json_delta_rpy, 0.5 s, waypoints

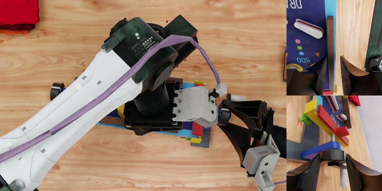R 266 -169 106, 32 93 -18, 68 -9 72, 47. L 240 1 145, -33 -22 -92, -94 13 31, 25. Camera 148 -1 755, 24 0 -97, 0 -100 0

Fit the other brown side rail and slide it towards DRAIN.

{"right": {"position": {"x": 0.1, "y": 0.0, "z": 0.0}, "rotation": {"roll": 0.0, "pitch": 0.0, "yaw": -0.1}, "grip": 0.04}, "left": {"position": {"x": 27.8, "y": -10.1, "z": 49.3}, "rotation": {"roll": -3.6, "pitch": -4.3, "yaw": 12.5}, "grip": 0.27}}
